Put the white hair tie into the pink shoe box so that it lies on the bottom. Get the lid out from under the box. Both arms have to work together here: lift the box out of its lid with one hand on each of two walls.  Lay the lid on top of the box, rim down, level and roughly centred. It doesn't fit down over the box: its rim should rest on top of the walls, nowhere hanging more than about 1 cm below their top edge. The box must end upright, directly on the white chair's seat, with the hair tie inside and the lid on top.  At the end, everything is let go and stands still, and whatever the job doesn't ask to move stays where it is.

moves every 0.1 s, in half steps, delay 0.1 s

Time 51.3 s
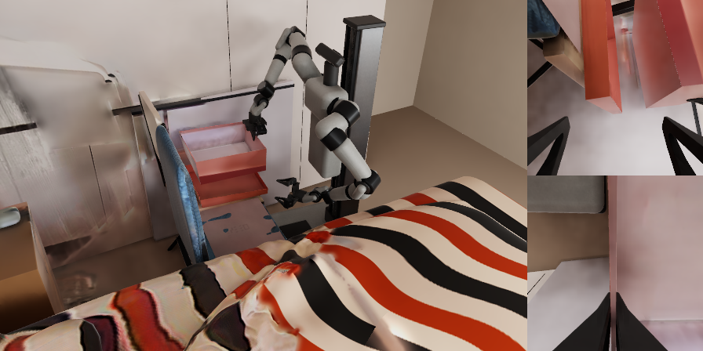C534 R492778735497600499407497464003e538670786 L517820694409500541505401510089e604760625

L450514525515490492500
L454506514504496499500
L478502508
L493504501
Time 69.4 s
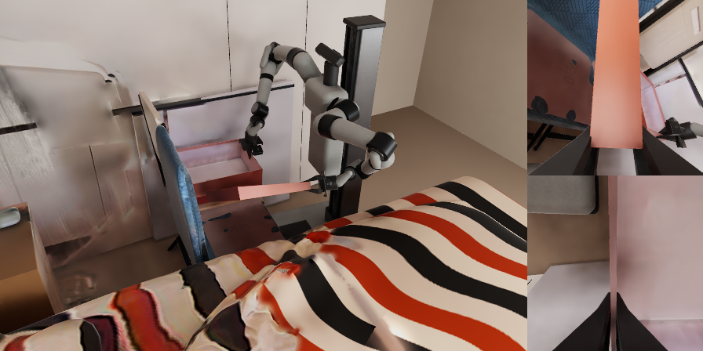C534 R487802729496600502407497462003e517687779 L541774636402520507488419557029e603700591

R500536500
R499518498
R497512500
R500506503
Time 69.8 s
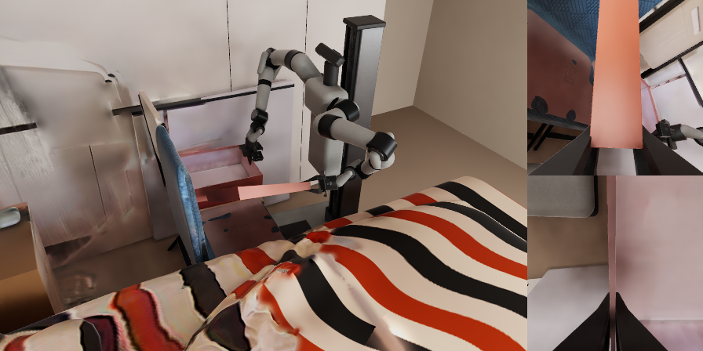C534 R487808728496600502407497462003e514692778 L541774636402520507488419557029e603700591

R498504501
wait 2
R498502501503502500540 L493494498495504504490
R498502501501502502540 L486490496490508506490
R501468502500500500538 L473480494478514514490
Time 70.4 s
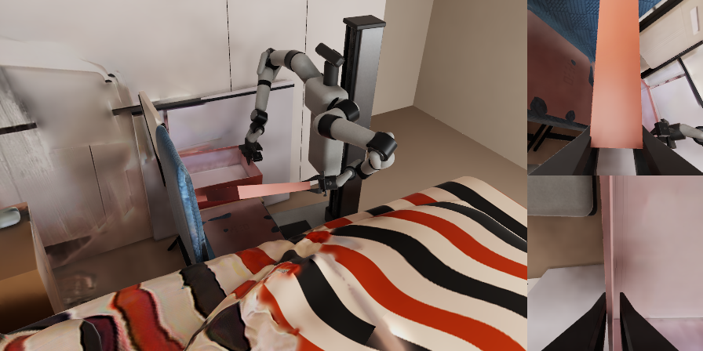C534 R486808728495600502407496463022e514692778 L540773636402518508489419558029e603700591

R508436503502500499518 L464474492472520519490
R514404517502496499506 L443458486457528530490
R519396534502492499500 L423446485445536537490
R542426572502488496500 L414446490438536541490
